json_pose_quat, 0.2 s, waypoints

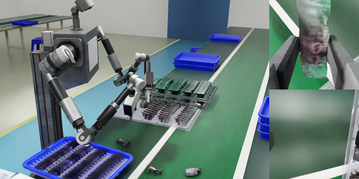R 355 -204 149, 0 46 -89, 21 87 45, 70. L 426 -44 165, 6 -65 -76, -23 73 -65, 23. Camera 528 -1777 873, -10 93 -34, 99 10 0
{"right": {"position": [0.355, -0.204, 0.149], "rotation": [0.028, -0.104, -0.966, -0.233], "gripper": 0.070}, "left": {"position": [0.426, -0.044, 0.165], "rotation": [0.010, 0.119, -0.929, 0.350], "gripper": 0.023}}

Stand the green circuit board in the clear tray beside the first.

{"right": {"position": [0.318, -0.226, 0.119], "rotation": [0.022, -0.170, -0.978, -0.120]}, "left": {"position": [0.421, -0.007, 0.161], "rotation": [0.063, 0.264, -0.913, 0.306], "gripper": 0.011}}
